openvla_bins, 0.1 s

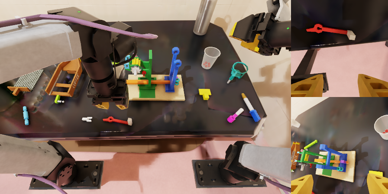R 269 -169 446, -48 -24 85, 83 20 52, 60. L -93 24 466, 6 59 80, 100 0 -8, 35. Camera 547, 0 -57 -82

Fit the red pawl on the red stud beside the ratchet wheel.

136 136 124 130 125 137 167 135 132 135 120 131 134 101
